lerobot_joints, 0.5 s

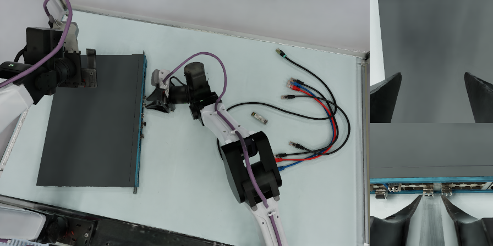R joints 32 153 111 14 -66 -24, 426 143 25, -19 96 -19, 98 19 -3, 26. L joints -1 99 75 -29 -13 -4, 425 340 137, 59 21 -78, 19 -97 -12, 88. Camera 155 -39 752, 29 7 -95, 20 -98 -1
{"right_j1.pos": 32.4, "right_j2.pos": 153.4, "right_j3.pos": 111.4, "right_j4.pos": 14.3, "right_j5.pos": -66.5, "right_j6.pos": -24.0, "right_grip.pos": 29, "left_j1.pos": -0.6, "left_j2.pos": 98.6, "left_j3.pos": 75.2, "left_j4.pos": -29.2, "left_j5.pos": -12.7, "left_j6.pos": -4.3, "left_grip.pos": 100}

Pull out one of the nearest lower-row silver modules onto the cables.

{"right_j1.pos": 32.1, "right_j2.pos": 152.8, "right_j3.pos": 110.2, "right_j4.pos": 14.9, "right_j5.pos": -67.6, "right_j6.pos": -24.8, "right_grip.pos": 29, "left_j1.pos": -0.6, "left_j2.pos": 98.6, "left_j3.pos": 75.2, "left_j4.pos": -29.2, "left_j5.pos": -12.7, "left_j6.pos": -4.3, "left_grip.pos": 100}
